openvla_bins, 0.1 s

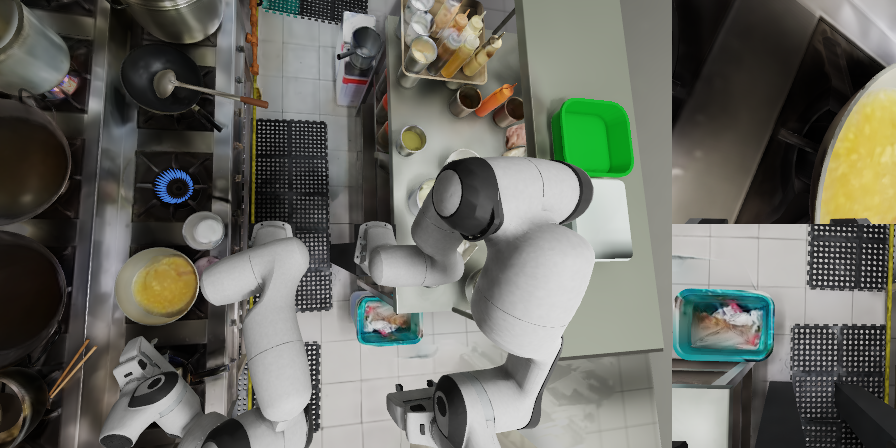R 216 441 652, -16 8 98, -99 2 -16, 78. L -601 423 819, -29 -33 90, -31 -85 -42, 41. Camera 1045, 15 -9 -98

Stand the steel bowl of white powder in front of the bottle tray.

128 128 128 128 128 128 255 128 137 123 123 133 116 136
